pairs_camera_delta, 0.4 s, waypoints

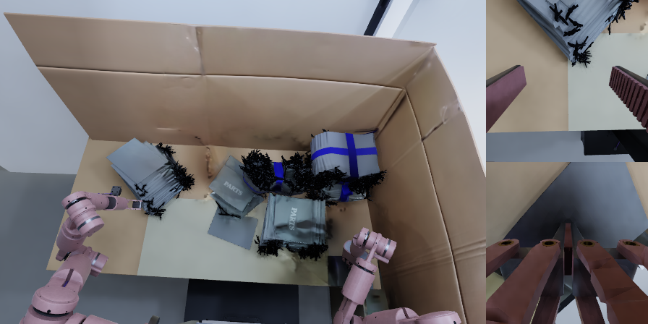R 424 412 1191, 18 56 81, 68 53 -51, 0. L -408 150 1072, 3 17 99, 100 6 -4, 81. Camera 1264, 1 -44 -90

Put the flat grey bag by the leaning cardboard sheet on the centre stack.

R: position x=-3 y=+15 z=-7 rotation rx=-0.2 ry=-0.5 rz=-0.6 | L: position x=+0 y=+0 z=+0
